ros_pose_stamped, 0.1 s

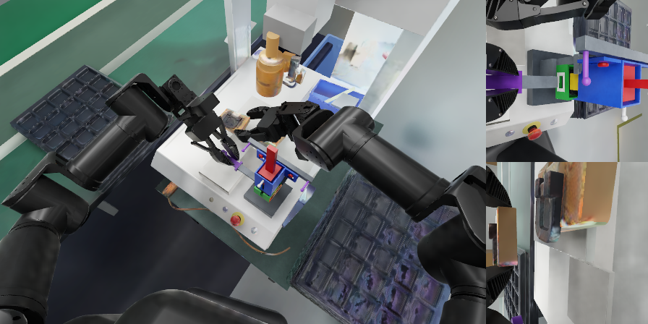R 567 104 98, 22 77 -60, -96 27 0, 65. L 448 102 96, -30 -71 -64, -92 39 0, 16. Camera 160 -9 711, 42 12 -90, 26 -96 0
right_pose: {position: {x: 0.5674, y: 0.1036, z: 0.0977}, orientation: {x: -0.541, y: 0.712, z: 0.270, w: 0.358}}
right_gripper: {position: 0.0649}
left_pose: {position: {x: 0.4478, y: 0.1022, z: 0.0964}, orientation: {x: 0.502, y: -0.755, z: 0.234, w: 0.351}}
left_gripper: {position: 0.0155}

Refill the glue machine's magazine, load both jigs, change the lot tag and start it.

right_pose: {position: {x: 0.5669, y: 0.1048, z: 0.1025}, orientation: {x: -0.541, y: 0.709, z: 0.272, w: 0.361}}
right_gripper: {position: 0.0499}
left_pose: {position: {x: 0.4480, y: 0.1019, z: 0.0962}, orientation: {x: 0.502, y: -0.755, z: 0.234, w: 0.351}}
left_gripper: {position: 0.0000}
